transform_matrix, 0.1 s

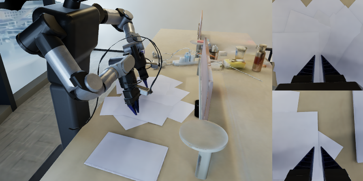R 328 -10 46, 35 -5 -94, -18 -98 -2, 23. L 310 305 49, 32 13 -94, 38 -93 0, 23. Camera 581 -944 694, -23 85 -47, 96 26 0
right matrix: 0.920 -0.182 0.348 0.328 -0.176 -0.983 -0.049 -0.010 0.351 -0.016 -0.936 0.046; gripper: 0.023
left matrix: 0.868 0.377 0.323 0.310 0.353 -0.926 0.131 0.305 0.349 0.000 -0.937 0.049; gripper: 0.023

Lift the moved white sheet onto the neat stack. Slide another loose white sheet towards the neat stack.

right matrix: 0.921 -0.181 0.344 0.326 -0.173 -0.983 -0.054 -0.009 0.348 -0.010 -0.938 0.022; gripper: 0.024
left matrix: 0.870 0.379 0.315 0.307 0.356 -0.925 0.131 0.306 0.341 -0.002 -0.940 0.025; gripper: 0.024
